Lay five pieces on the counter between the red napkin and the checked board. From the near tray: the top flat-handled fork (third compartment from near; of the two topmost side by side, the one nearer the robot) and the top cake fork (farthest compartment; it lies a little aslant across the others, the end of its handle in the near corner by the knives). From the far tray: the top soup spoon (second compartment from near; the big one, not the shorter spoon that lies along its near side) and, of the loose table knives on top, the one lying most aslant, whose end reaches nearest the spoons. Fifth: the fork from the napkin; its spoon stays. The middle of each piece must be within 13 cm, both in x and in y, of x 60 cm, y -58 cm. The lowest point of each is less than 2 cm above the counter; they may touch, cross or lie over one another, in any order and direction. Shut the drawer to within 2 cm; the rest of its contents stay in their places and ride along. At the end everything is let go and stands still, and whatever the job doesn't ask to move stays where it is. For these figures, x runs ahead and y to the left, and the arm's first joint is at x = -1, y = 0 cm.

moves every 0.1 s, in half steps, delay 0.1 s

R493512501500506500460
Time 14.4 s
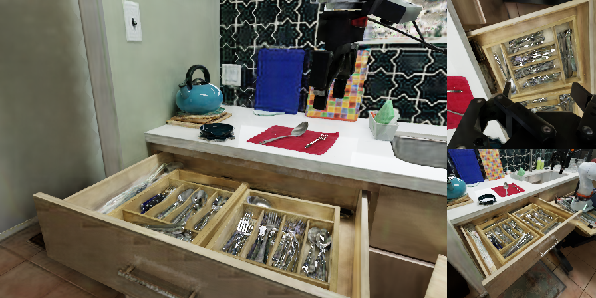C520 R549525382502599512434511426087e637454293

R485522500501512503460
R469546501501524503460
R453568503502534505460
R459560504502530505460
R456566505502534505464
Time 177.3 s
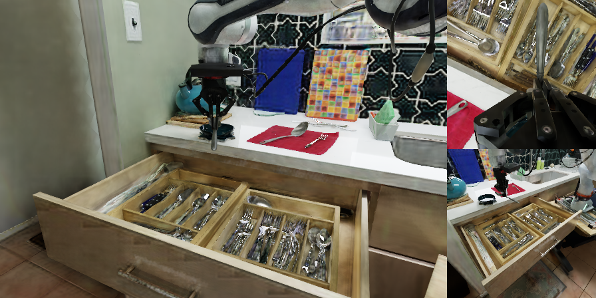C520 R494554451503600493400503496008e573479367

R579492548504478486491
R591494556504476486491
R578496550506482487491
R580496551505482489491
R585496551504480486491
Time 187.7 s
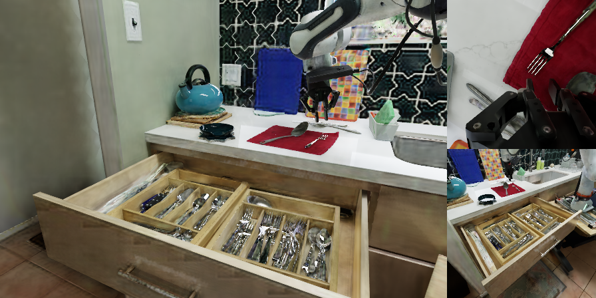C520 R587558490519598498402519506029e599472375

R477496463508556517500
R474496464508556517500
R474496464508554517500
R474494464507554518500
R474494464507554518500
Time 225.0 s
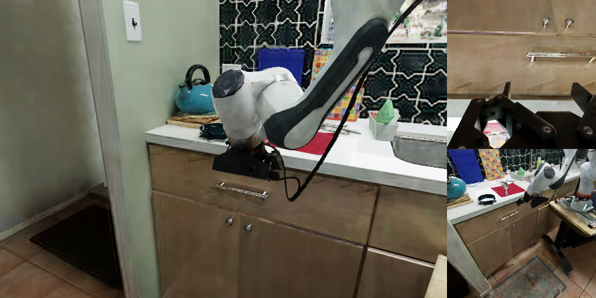C520 R524583433527578556410501544087e587458349

hold
hold
hold
hold
hold
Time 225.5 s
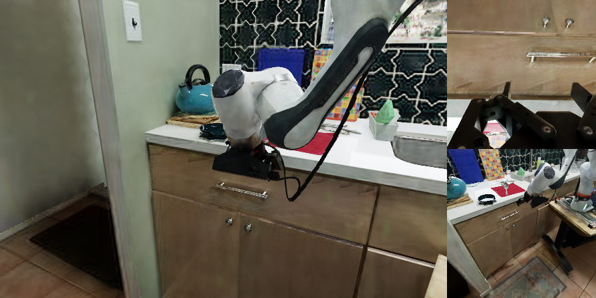C520 R524583433527578556410501544087e587458349

done
